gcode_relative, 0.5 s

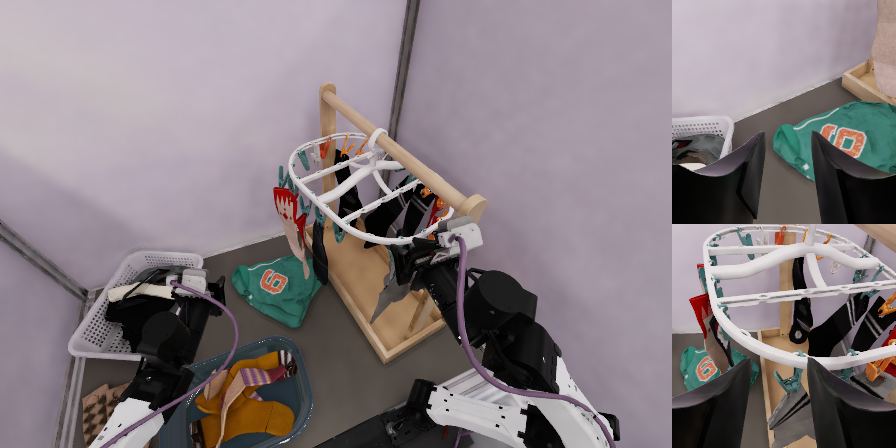R 209 -294 487, 100 -4 7, -4 -100 0, 42. L 402 85 315, 91 -41 2, -40 -90 -14, 36. Camera -59 -41 916, 63 -26 -73, -38 -92 0

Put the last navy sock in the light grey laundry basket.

T1 G91 G1 X0.0 Y0.0 Z0.0 A0.0 B0.0 C0.0 S42.0
T2 G91 G1 X-21.5 Y-52.5 Z5.1 A-5.9 B-4.9 C-3.2 S42.1
